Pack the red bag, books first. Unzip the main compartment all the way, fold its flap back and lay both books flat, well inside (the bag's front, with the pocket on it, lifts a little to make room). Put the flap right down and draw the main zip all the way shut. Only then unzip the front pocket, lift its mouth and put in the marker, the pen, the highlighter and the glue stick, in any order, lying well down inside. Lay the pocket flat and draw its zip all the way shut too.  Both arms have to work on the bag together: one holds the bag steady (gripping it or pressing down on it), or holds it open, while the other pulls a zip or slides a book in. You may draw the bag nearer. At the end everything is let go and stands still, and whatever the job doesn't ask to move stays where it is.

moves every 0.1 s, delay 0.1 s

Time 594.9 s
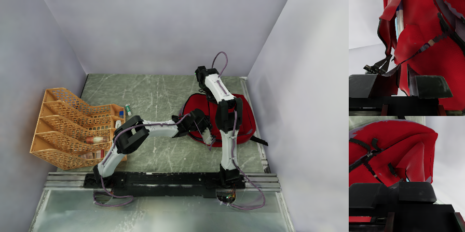C559 R571711403561578515578443473000 L554715379579549536460587470017

L501496501
L489491501
L477486500
L464479498
L455465498
L449449502501499496500
L445445502502499495500
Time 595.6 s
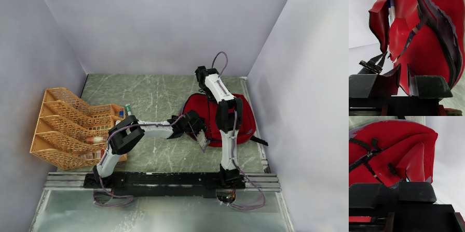C559 R571711403561578515578443473000 L543714377578551536459586469017

L436451508493490497500
L427460514484480499500
L424470520476470499500
L421481521471463500500
L425488519469457499500
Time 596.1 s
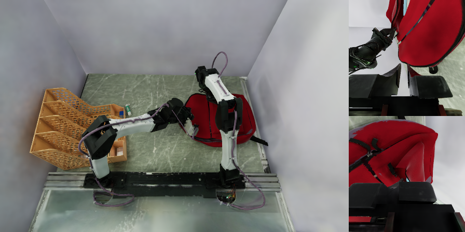C559 R571711403561578515578443473000 L521698383572553545471582450017

L430488518470453498500
L431488515471450497500
L429488514472448497500
L427491514473447497500
L425497513472447498500
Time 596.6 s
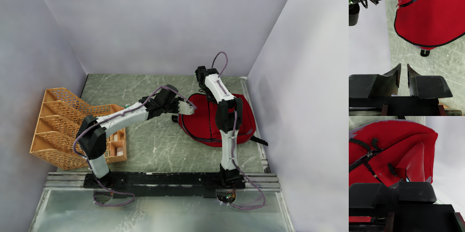C559 R571711403561578515578443473000 L502691391548566558510561422017

L426508512474446498500
L426516509476445499500
L426518506480444499500
L428514505483443499500
L429511507486442499500
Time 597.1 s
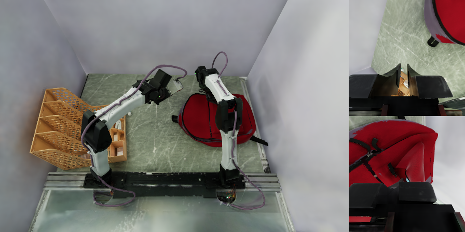C559 R571711403561578515578443473000 L478693400512580559564539434017

L429510507487442499500
L429514506490442501505
L429517503492442502500
L431521501496441504509
L434522501498442505506
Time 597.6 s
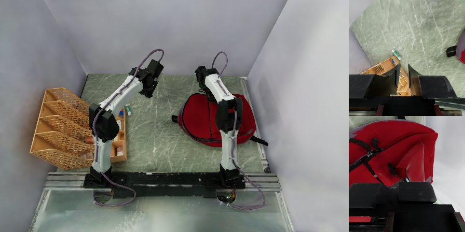C559 R571711403561578515578443473000 L460698406482585549592532478023

L438527499500445506508
L442531498501449506500
L451547490501464507500
L460559486501477506500
L471546486500488506500
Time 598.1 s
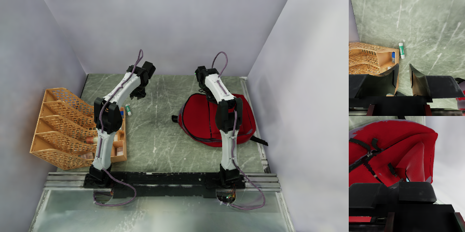C559 R571711403561578515578443473000 L444716406458585530590536525031

L483516496505493504500
L491484511511495501500
L490479508509496502500
L487479502506496503500
L486479499505496504500
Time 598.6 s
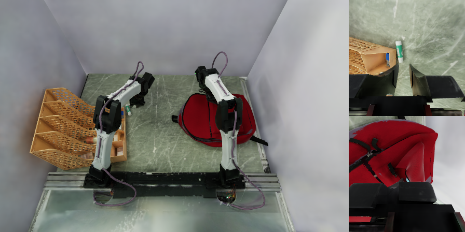C559 R571711403561578515578443473000 L443725405457585529589536528031

L487481498504497504500
L489486497502498503500
L492496495499499503500
L495504494497500502500
L498508494496500501500
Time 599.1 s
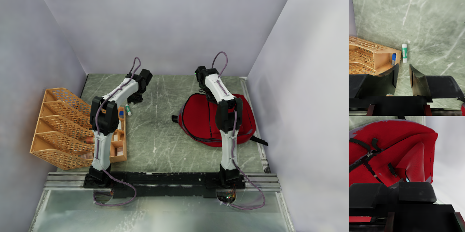C559 R571711403561578515578443473000 L440719406453582533587536533031

L500507496497500501500
L501505498
L502505500
L502504500
L502504501
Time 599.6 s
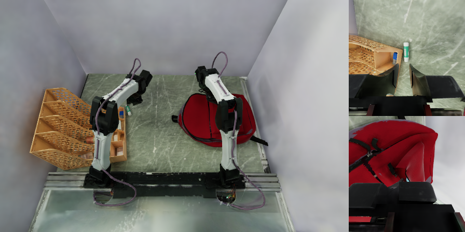C559 R571711403561578515578443473000 L440719405453582531587537533031

L502504501
L502504501
L502504501
L502504501
L502503501
hold
L502499501
L501498501
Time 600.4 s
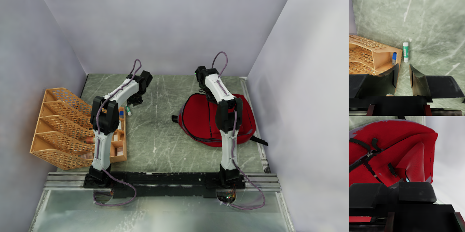C559 R571711403561578515578443473000 L440721405452582531587538532031

L501498501
L498509496500499494500
L496519491499497488500
L496519490499497489500
L495516491500496486500
L498507498504496485500
L501504499505497485500
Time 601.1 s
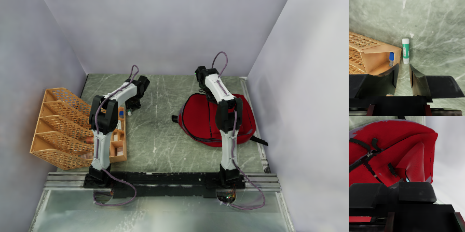C559 R571711403561578515578443473000 L436731400458588523588534534031

L501504500505498488500
L502504503505499491500
L503503503505500493500
L502501503504500494500
L500501503504500495500
